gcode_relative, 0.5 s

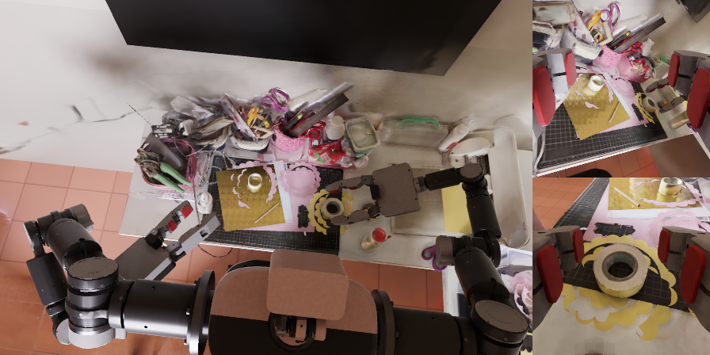R 368 -136 59, -18 85 -50, 98 20 -2, 91. L 258 252 230, 79 -56 -24, -36 -75 55, 106. Camera 6 58 1296, 33 2 -94, 11 -99 1

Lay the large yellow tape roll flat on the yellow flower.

T1 G91 G1 X3.3 Y-0.8 Z27.1 A-0.7 B0.1 C-1.0 S93.7
